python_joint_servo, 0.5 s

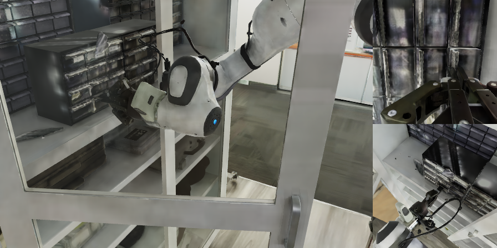R joints 19 34 -3 -92 -150 143 68, 841 204 45, 100 -2 -7, -7 1 -100, 7. Camera 166 807 412, 50 -74 -45, -83 -56 0
arm.servo_j([0.330, 0.602, -0.046, -1.612, -2.621, 2.503, 1.188])
arm.gripper.move(0.007)

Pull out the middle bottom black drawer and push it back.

arm.servo_j([0.331, 0.624, -0.049, -1.571, -2.595, 2.516, 1.157])
arm.gripper.move(0.020)
